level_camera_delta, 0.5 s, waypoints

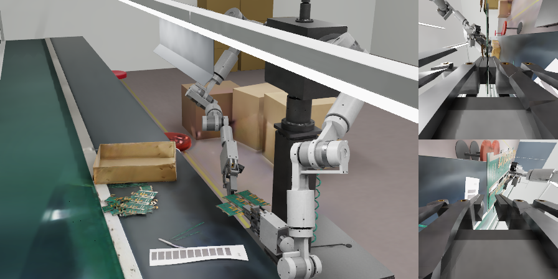R 80 760 1563, 5 42 -91, 25 -88 -39, 20. L 124 770 1432, -43 0 90, 1 100 0, 2. Camera 917, 0 34 94, 100 0 0

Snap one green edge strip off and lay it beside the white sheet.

R501499500500500500480 L500500500500500500498
